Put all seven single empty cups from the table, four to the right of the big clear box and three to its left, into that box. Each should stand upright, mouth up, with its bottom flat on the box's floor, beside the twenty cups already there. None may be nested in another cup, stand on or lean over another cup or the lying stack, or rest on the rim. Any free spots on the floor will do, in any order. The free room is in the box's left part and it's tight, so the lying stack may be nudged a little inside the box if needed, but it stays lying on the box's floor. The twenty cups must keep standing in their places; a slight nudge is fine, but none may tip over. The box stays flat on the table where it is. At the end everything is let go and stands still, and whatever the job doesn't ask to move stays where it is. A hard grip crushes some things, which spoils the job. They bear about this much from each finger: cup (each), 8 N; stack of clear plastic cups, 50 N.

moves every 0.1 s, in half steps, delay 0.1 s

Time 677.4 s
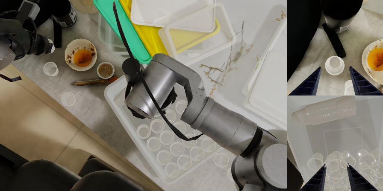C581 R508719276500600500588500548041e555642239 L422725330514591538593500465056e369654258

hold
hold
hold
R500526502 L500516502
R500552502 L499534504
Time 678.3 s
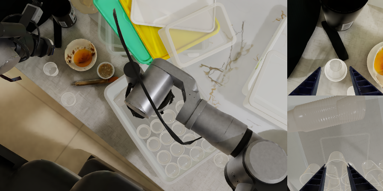C581 R508731276500600500588500548041e553648238 L421732331514591538593500464056e370657258

R500512500 L500514500
R498508498 L502506498
R500504500500500498508 L502502500500502500482
R500502500500500500508 L502502498500502500482
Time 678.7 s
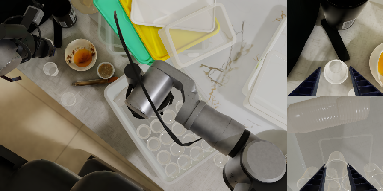C581 R508734276500600500588500548042e552649238 L421734331514591538593500464052e370658257

R500500500500500500505 L500502498500500500491
hold
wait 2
R500478500 L500474498
R500456500 L500446498
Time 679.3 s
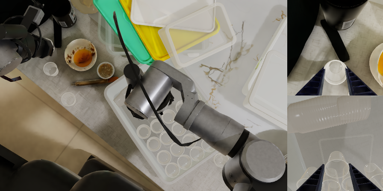C581 R508733276500600499588500548048e553649238 L421734331514591538593500464040e370658258

R520436494504494501507 L501410504
R540428484505490503507 L502390502
R574454471505488503500 L542414487
R596484461505486503500 L579450466e517504536
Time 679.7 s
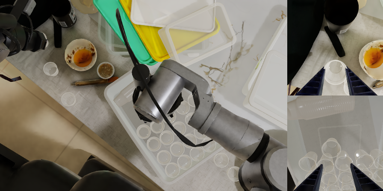C581 R515721274499600502585500552055e561643234 L422717330514592538594500465040e368651260

R607500451503486503500 L605478451e532522550
R604500455503486503500 L613490451
R604500455503488503500 L616496445
R604500453503488503500 L616496447
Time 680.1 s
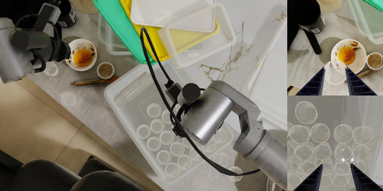C581 R537720265497600504579500561055e579639218 L442713320513592538594500466040e376654271

R606500453503488503500 L618496448
R606502453503488505500 L618496448e603530573
R606502453503490505500e532484399 L617496452e614522568
R606502453503490503500e523484405 L614496457
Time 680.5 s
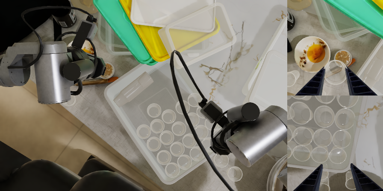C581 R560720255493600507572500569055e589634198 L466713309514592538594500465040e395662285

R597506460503490503500 L616498466
R590510462503492503500 L618500474
R561524474503496503500 L617498488
R536536485502498502500 L618500495
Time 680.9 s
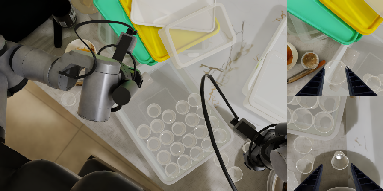C581 R579722247491599509567500575055e592631183 L491713302515591538593500464040e421663295

R514524493 L608504501
R503510497 L598506503e591470503
L564520506e554468506
L537532508
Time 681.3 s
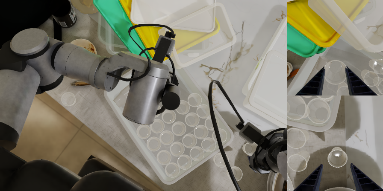C581 R582726246490599509566500575055e592632181 L512714301515591538593500463040e442660296

L513524505
L503506503e502492502
hold
hold
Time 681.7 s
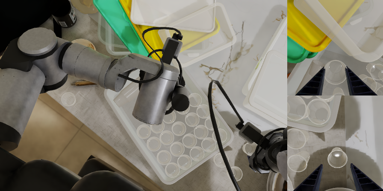C581 R582726246490599509566500575055e592632181 L515718301515591538593500464040e445659296

hold
hold
R502516502 L507528497
R503532505 L512558492
R502534500 L504572491
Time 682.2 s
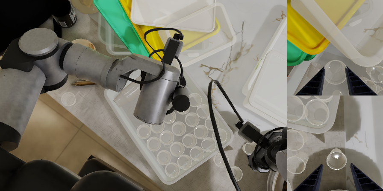C581 R582728247490599509566500575055e592633181 L517721302515591539593500464040e446660295

R500528498 L497568497e497512493
R500522498 L496548499e496502499
R500520498 L495528503
R500512498 L502512502
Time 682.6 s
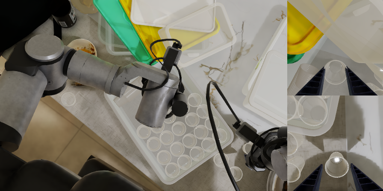C581 R582734247489599509566500575055e592637182 L517733301514591538593500464040e446663294

R500506498 L500506500
R502502500500500500484 L498504498498500500508
R502502500500500500484 L498502498498500500508
R500500500500498500491 L498502500500500500505
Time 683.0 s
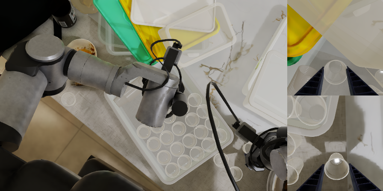C581 R582735247489599509566500575044e592637183 L517734301515591538593500464045e446663293

hold
hold
hold
R500472500 L502476500
R500444500 L506452501
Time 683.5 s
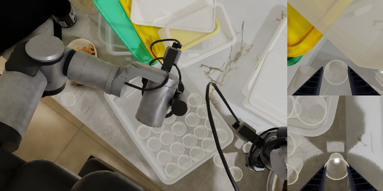C581 R582734246489599509566500575040e592636182 L516734301514592538593500464047e446662294

R496412507 L503418505496500499508e505448526
R488394510 L492402507494502501508e497434532
R449422530 L446432515496502501500
R411460544 L399474511494502501500
